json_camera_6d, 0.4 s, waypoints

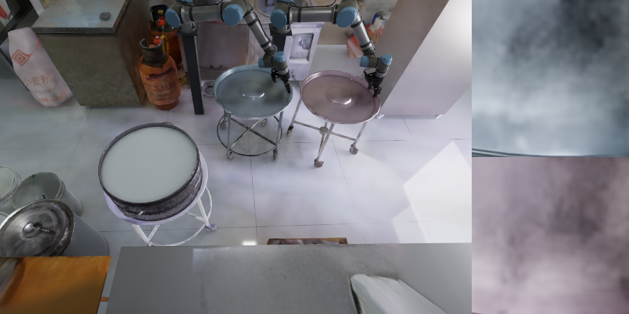R 1060 -502 2067, 7 56 82, -13 -81 57, 87. L 399 -524 2026, 33 51 79, -9 -82 57, 88. Camera 1188, 1 -57 -82
{"right": {"position": [1.060, -0.502, 2.067], "rotation": [-0.989, 0.147, -0.020, -0.133, -0.813, 0.567], "gripper": 0.087}, "left": {"position": [0.399, -0.524, 2.026], "rotation": [-0.940, 0.257, 0.224, -0.088, -0.819, 0.567], "gripper": 0.088}}

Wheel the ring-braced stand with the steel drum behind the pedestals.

{"right": {"position": [1.046, -0.537, 2.014], "rotation": [-0.987, 0.164, 0.003, -0.133, -0.811, 0.570], "gripper": 0.087}, "left": {"position": [0.352, -0.548, 1.974], "rotation": [-0.941, 0.233, 0.245, -0.058, -0.826, 0.561], "gripper": 0.088}}
